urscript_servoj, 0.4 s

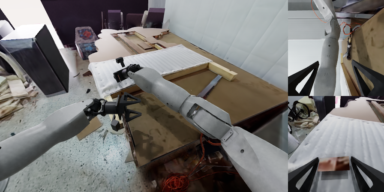R joints -64 -3 63 56 -54 -35 -1, 824 229 108, 62 60 -51, 70 -72 0, 87. L joints 34 63 -50 -112 -29 -48 -4, 472 80 163, 0 -100 1, 0 -1 -100, 89. Torso joints -270. Base. Camera 156 58 546, 72 0 -70, 0 -100 0
servoj([-1.1196, -0.0555, 1.0979, 0.9750, -0.9489, -0.6162, -0.0174]) # right
rq_move(8) # right
servoj([0.5880, 1.0922, -0.8651, -1.9624, -0.4987, -0.8425, -0.0742]) # left
rq_move(3) # left
set_torso([-0.270])
set_base([0.000, 0.000, 0.0000])

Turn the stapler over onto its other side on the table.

servoj([-1.1214, -0.0551, 1.0972, 0.9795, -0.9489, -0.6161, -0.0196]) # right
rq_move(0) # right
rq_move(1) # left
set_base([0.000, 0.000, 0.0001])
